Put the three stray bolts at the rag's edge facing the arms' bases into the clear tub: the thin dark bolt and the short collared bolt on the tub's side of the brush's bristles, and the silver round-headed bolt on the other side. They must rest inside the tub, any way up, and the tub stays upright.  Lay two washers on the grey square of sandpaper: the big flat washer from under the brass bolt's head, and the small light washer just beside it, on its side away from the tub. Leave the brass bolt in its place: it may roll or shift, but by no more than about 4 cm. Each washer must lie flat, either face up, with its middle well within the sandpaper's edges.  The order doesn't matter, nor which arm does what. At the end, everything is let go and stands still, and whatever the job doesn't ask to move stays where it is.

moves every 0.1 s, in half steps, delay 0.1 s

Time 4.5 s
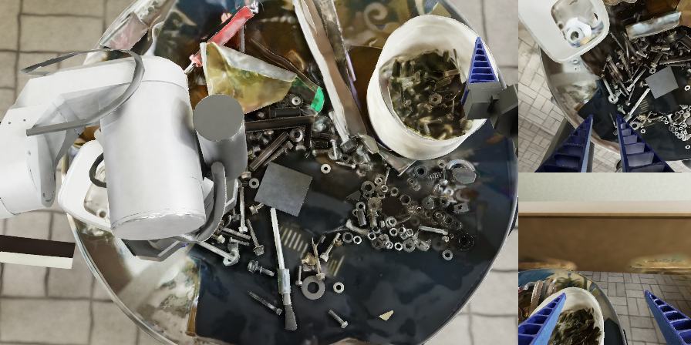C574 R572667337492529595600500508104e580686222 L485689285500600500576500565032e421619270

L543534483500468500492
L543536483500466500488
L541536484500468500491
L525522488498482500495
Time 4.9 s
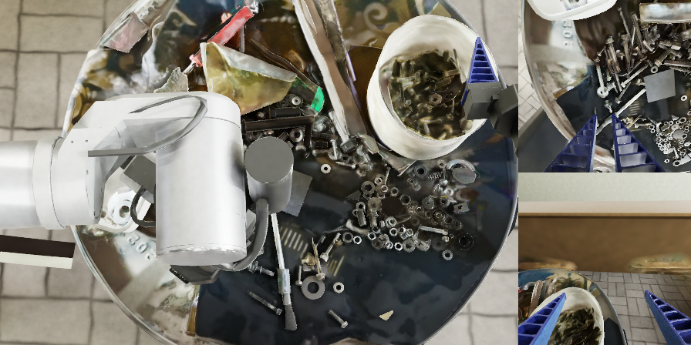C574 R572667337492529595600500508104e580686222 L494696283500600501557499582019e427623273

L521518491498484500500
L524520493500480500500
L523520491500482498500
L516514495500488498500
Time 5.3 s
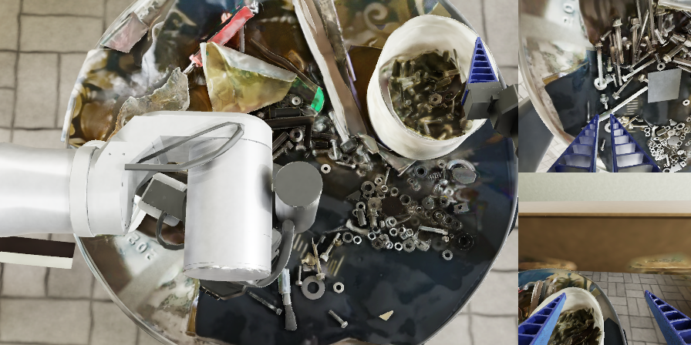C574 R572667337492529595600500508104e580686222 L499700281500600501546499589016e432625275

L512512493498490500500
L512512493498490500500
L512512497500490500500
L510510497500492500500
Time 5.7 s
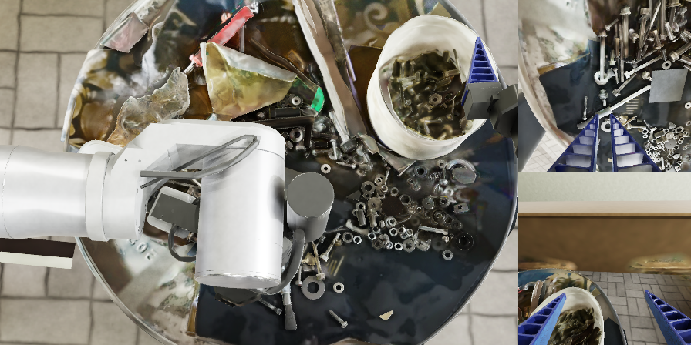C574 R572667337492529595600500508104e580686222 L502702280501600500540500592016e434627276

L510508495500492500500
L506506498
L506506498500496500500
L508508498500494500500
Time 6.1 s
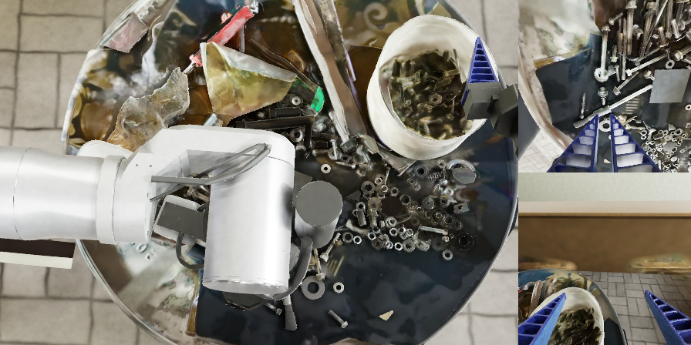C574 R572667337492529595600500508104e580686222 L503703279500600501535499594016e436627276

L506506498
L502504500
hold
hold
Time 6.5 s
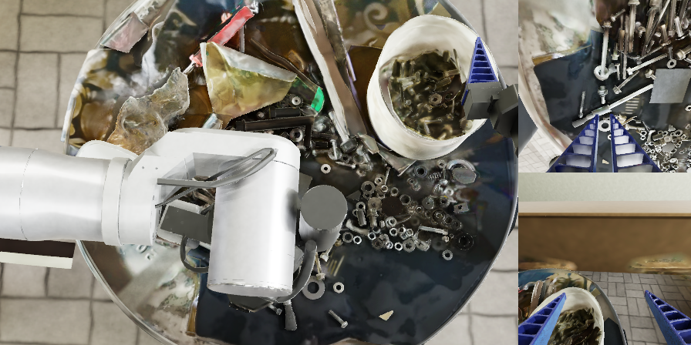C574 R572667337492529595600500508104e580686222 L504704279500600501533499594016e436628276

hold
L500502498498502500500
L500504498498504500500
L496506498500512500508
L494506498500518500508
L490508501500526500505
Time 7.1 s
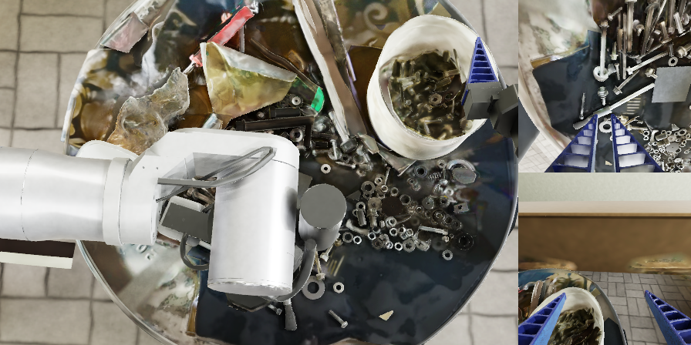C574 R572667337492529595600500508104e580686222 L504705279500600500539499592021e436628276

L490510501500530500500
L490510499500530500500
L490510499500530500500
L490518501500522500500
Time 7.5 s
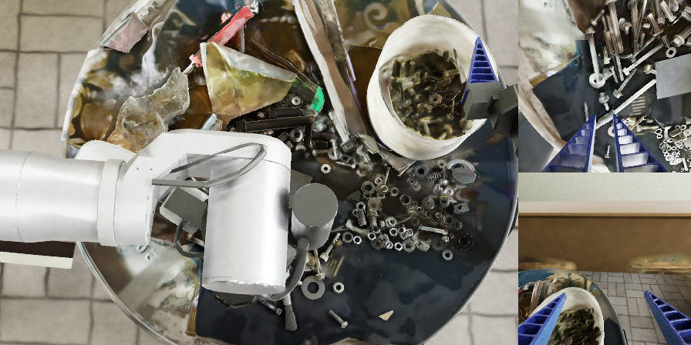C574 R572667337492529595600500508104e580686222 L502707279501600500557499582024e435629276

L492526500500512500500
L494526500498506500500
L494522502
L496518504
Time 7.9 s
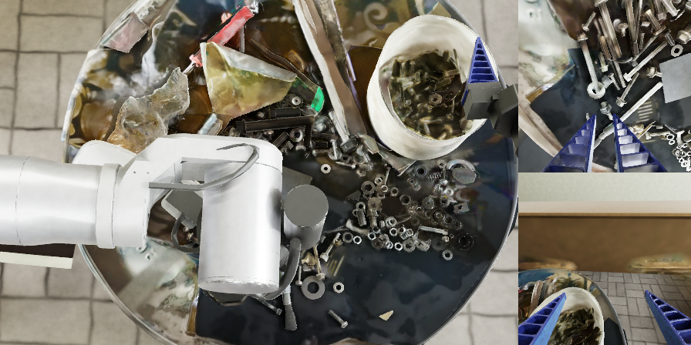C574 R572667337492529595600500508104e580686222 L501712279501600500564499577024e434631275

L496514502
L498508502
L498506500e500512498
L500502500500502500475e500512498
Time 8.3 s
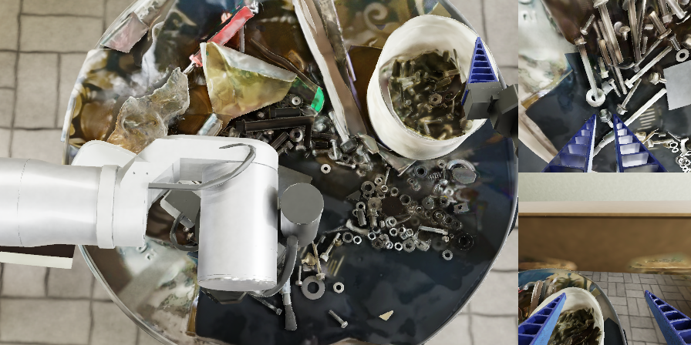C574 R572667337492529595600500508104e580686222 L500714279501600500563500577024e434633275

L500500500500502500475
L500500500500502500485
L498500500500502500485
L498500500500500500485
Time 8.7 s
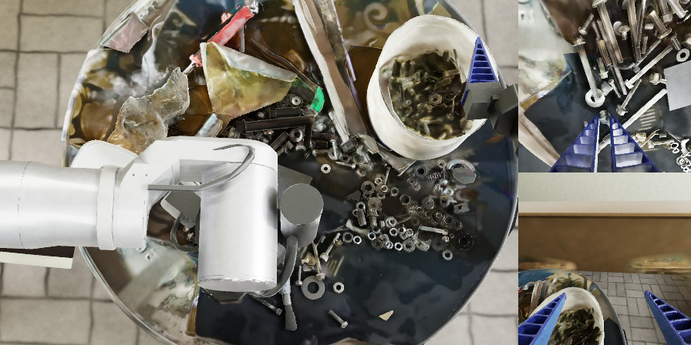C574 R572667337492529595600500508104e580686222 L500714279501600500564499577015e433634275

L500492500
L500486500
L498470502
L496456504
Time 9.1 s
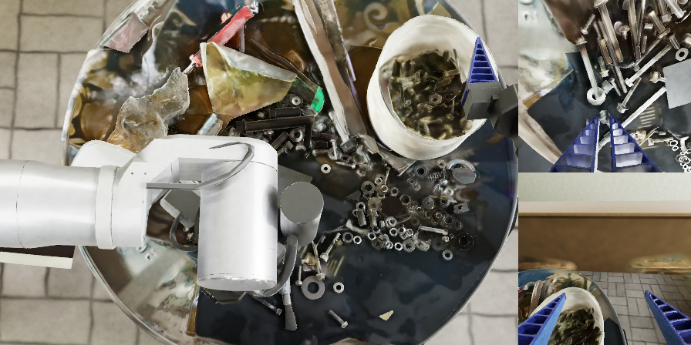C574 R572667337492529595600500508104e580686222 L500712279501600499564500577015e433633275

L492450508
L488450509
L490464507
L494478506
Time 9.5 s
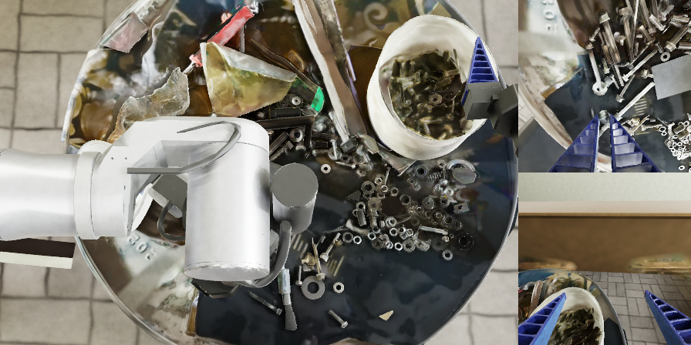C574 R572667337492529595600500508104e580686222 L498704280501600499564500577015e431628275

L496490502
L498496502
hold
hold
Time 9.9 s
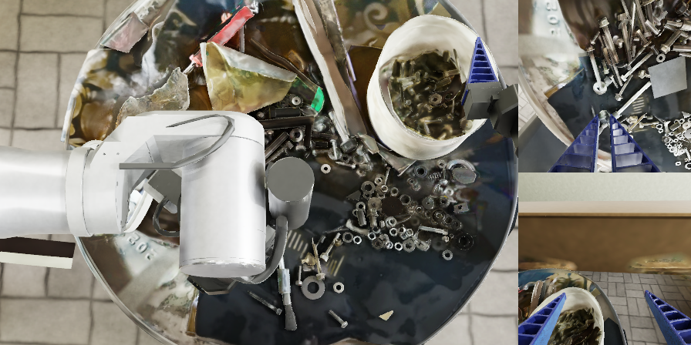C574 R572667337492529595600500508104e580686222 L498702281501600500564500577015e430627274

L492494504
L486492507
L469484516
L455478523
L446476529
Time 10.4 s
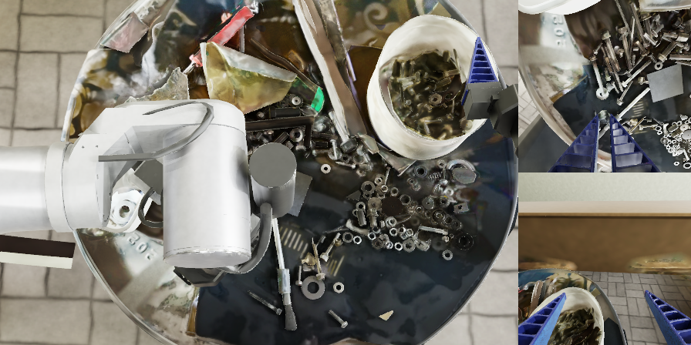C574 R572667337492529595600500508104e580686222 L493699283501600500564500577015e427625273

L444474531
L448476529
L448478529
L444478529
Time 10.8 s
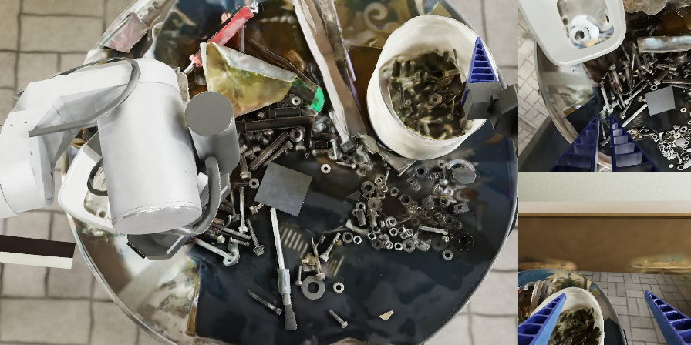C574 R572667337492529595600500508104e580686222 L482694289501600500565499576015e418621269

L444478529
L444484531
L440488534500500500490
L440490532
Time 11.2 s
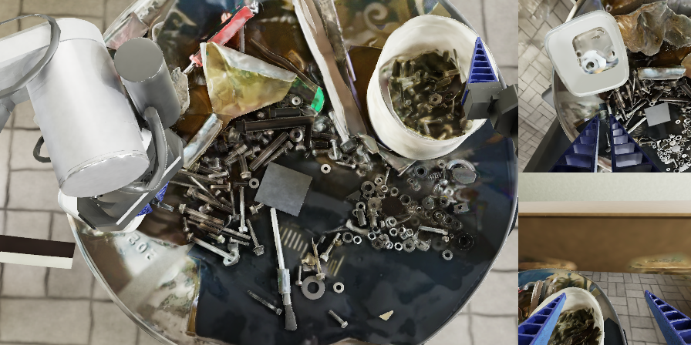C574 R572667337492529595600500508104e580686222 L470690295501600500565499576015e412619265

L442506530
L442522530
L452524527
L471542516
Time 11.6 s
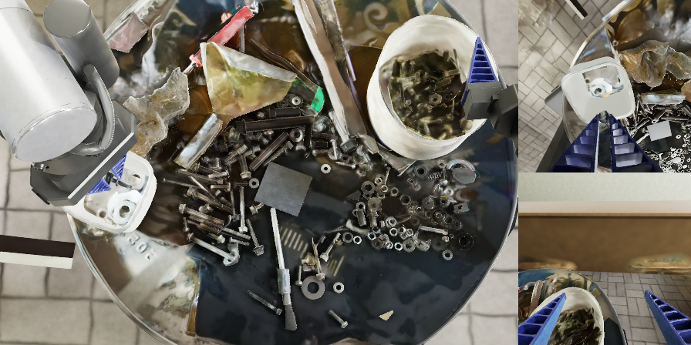C574 R572667337492529595600500508104e580686222 L459691301501600500565499576015e407618261

L488556507
L492558498
L496532500
L498526498
